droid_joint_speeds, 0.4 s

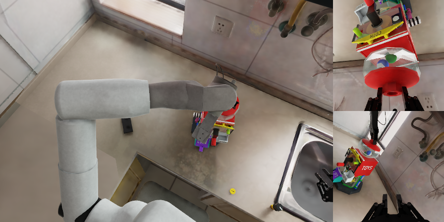R joints 125 105 -123 -97 59 -29 58, 411 -339 326, 56 83 -8, 71 -42 56, 16. L joints -137 14 120 -84 -5 -31 -60, 510 15 323, 51 -5 -86, 10 100 0, 36. Camera 99 26 1024, 36 19 -91, 47 -88 0

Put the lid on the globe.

[0.00, 0.00, 0.00, 0.00, 0.00, 0.00, 0.00, 0.77, 0.00, 0.01, 0.01, -0.02, 0.02, 0.00, 0.02, 0.32]
